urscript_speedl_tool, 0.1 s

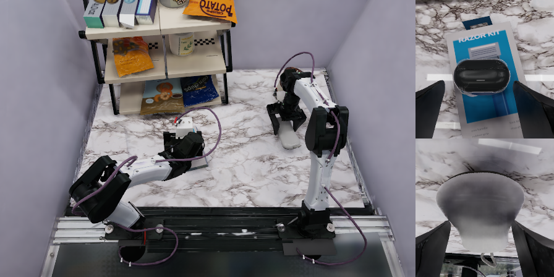R 333 906 579, 0 100 -4, 97 1 22, 81. L -86 888 495, -6 50 86, 100 3 6, 87. Camera 959, 1 86 50, 100 -1 0

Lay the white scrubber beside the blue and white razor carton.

speedl(in_tool([0.005, -0.126, -0.010, -0.01, 0.02, 0.11]), a=5) # right
rq_move(157) # right
speedl(in_tool([0.037, -0.009, -0.060, 0.00, 0.00, 0.00]), a=5) # left
rq_move(41) # left
